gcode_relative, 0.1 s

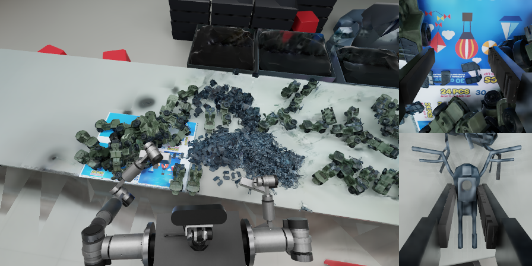R 355 -349 41, 23 -10 -97, -39 -92 1, 17. L 480 212 175, 17 -3 -99, 16 99 0, 44. Camera -105 9 1384, 55 -3 -83, -4 -100 1

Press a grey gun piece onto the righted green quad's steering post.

T1 G91 G1 X8.3 Y23.2 Z8.2 A-0.2 B0.1 C0.5 S0.0
T2 G91 G1 X0.0 Y0.0 Z0.0 A0.0 B0.0 C0.0 S43.8
